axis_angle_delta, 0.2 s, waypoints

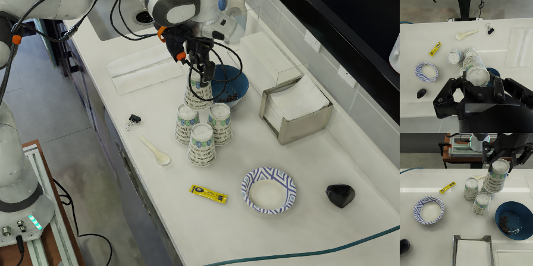R 542 9 236, -1 0 -100, 4 100 0, 62. Camera 112 -854 1158, 29 57 -77, 90 -44 2

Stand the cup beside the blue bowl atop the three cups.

position: -0.5 -2.5 -0.2; rotation: -0.13 -0.28 0.95 1.7; gripper: 6.3
